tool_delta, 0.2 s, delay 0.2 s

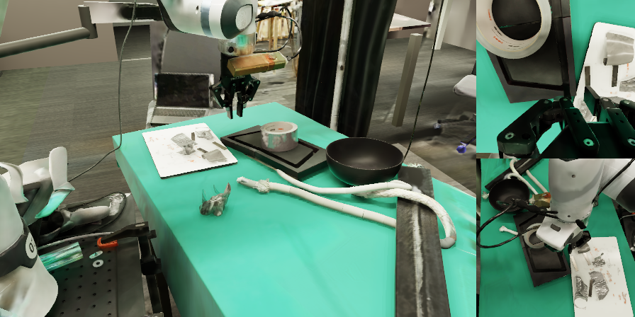R -10 398 924, -2 100 7, -88 2 -48, 21. Camera 493, 0 50 86, 100 0 0

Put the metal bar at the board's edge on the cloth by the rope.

R483521496498511495501
